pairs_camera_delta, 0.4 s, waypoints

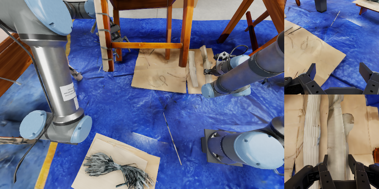R 489 -156 818, 9 -4 100, 99 5 -9, 44. L -126 -284 792, 48 84 25, -83 53 -17, 87. Camera 812, -5 -38 -92

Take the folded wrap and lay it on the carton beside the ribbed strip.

R: position x=+20 y=+7 z=+52 rotation rx=+0.2 ry=+0.3 rz=+0.6 grip=-40 | L: position x=+0 y=+0 z=+0 rotation rx=+0.2 ry=+0.0 rz=+0.1 grip=-1
